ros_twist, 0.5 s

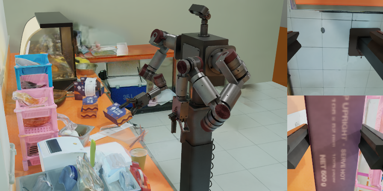R 420 -146 132, 92 28 -26, 24 9 97, 54. L 322 457 223, 2 -3 -100, 1 -100 3, 82. Camera 936 1678 932, -32 -88 -34, -94 34 0

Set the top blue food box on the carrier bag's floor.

right_twist: {linear: {x: -0.031, y: 0.161, z: -0.056}, angular: {x: -0.02, y: 0.12, z: 0.26}}
right_gripper: {position: 0.049}
left_twist: {linear: {x: 0.000, y: 0.000, z: 0.000}, angular: {x: 0.00, y: 0.00, z: 0.00}}
left_gripper: {position: 0.082}
